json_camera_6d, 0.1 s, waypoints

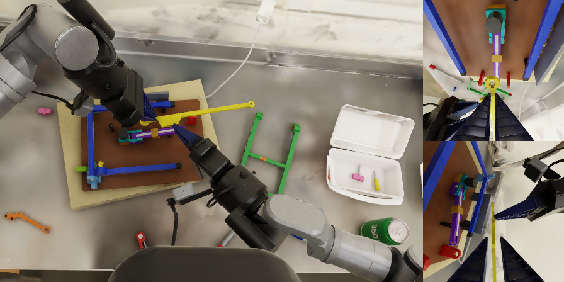R -76 -23 747, -73 -57 38, -12 -44 -89, 22. L -131 -53 758, 32 39 86, -10 -89 44, 9. Camera 878, 14 -32 -94
{"right": {"position": [-0.076, -0.023, 0.747], "rotation": [-0.677, 0.693, -0.246, -0.124, -0.437, -0.891], "gripper": 0.022}, "left": {"position": [-0.131, -0.053, 0.758], "rotation": [-0.942, 0.228, 0.245, -0.100, -0.890, 0.445], "gripper": 0.009}}

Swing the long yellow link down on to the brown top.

{"right": {"position": [-0.082, -0.029, 0.753], "rotation": [-0.683, 0.690, -0.239, -0.137, -0.443, -0.886], "gripper": 0.024}, "left": {"position": [-0.131, -0.053, 0.758], "rotation": [-0.942, 0.226, 0.246, -0.098, -0.891, 0.444], "gripper": 0.000}}
